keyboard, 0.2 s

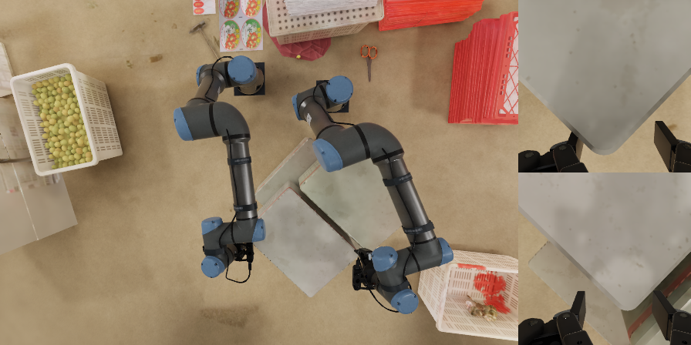R 279 1119 -495, -24 97 -1, -3 0 100, 60. L -186 1165 -433, 24 97 2, 3 1 -100, 64. Camera 1617, -11 99 -13, 99 11 0

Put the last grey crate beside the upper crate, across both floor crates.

R> r12 L> x1
